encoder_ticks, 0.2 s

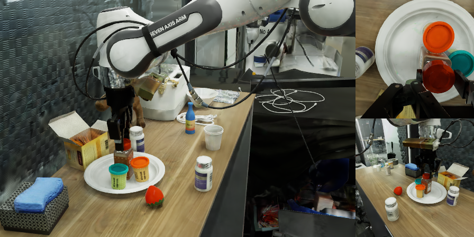R joints -8 20 -1 -99 0 119 -13, 641 -96 107, -1 1 -100, -7 100 1, 43. Camera 286 742 569, 22 -89 -40, -97 -24 0
1958,2272,2039,923,2046,3402,1906,43

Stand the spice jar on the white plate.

1958,2271,2039,922,2046,3403,1906,3
